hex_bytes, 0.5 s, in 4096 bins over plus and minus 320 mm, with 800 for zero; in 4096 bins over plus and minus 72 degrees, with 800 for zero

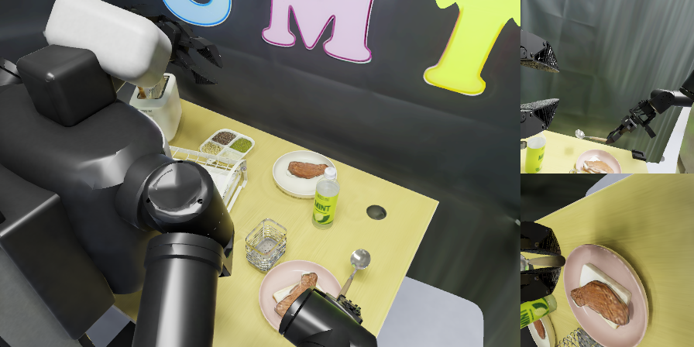R 163 819 427, 17 79 58, -81 -22 54, 14. L -101 447 787, 73 24 -64, -35 94 -5, 36. Camera 924, 0 69 72, 100 0 0

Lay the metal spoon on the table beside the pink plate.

8A56EB75A8BE8157E2FFF8017FE8008008008009C3
